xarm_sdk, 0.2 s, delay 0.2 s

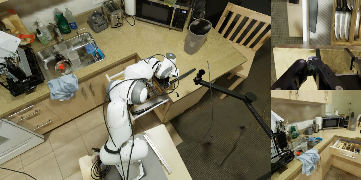R 394 -480 69, -9 4 -99, 99 15 -9, 46. Camera -143 -4 1306, 42 -18 -89, -39 -92 0
arm.set_servo_cartesian([393.8, -480.3, 69.3, -175.1, -3.2, 98.1])
arm.set_gripper_position(445)

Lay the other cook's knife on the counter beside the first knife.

arm.set_servo_cartesian([352.0, -349.2, 25.9, -169.9, -3.0, 95.3])
